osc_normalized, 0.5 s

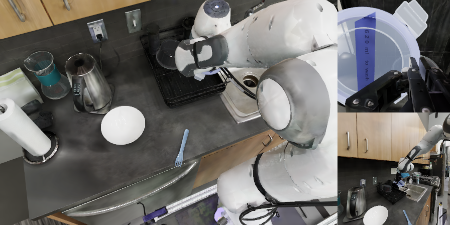R 524 -80 344, 33 -6 -94, 8 100 -3, 10. Camera -47 284 1070, 47 -21 -86, -42 -91 -1

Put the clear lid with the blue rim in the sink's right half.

[-0.646, -0.569, 0.001, 0.022, 0.203, -0.094, 1.00]
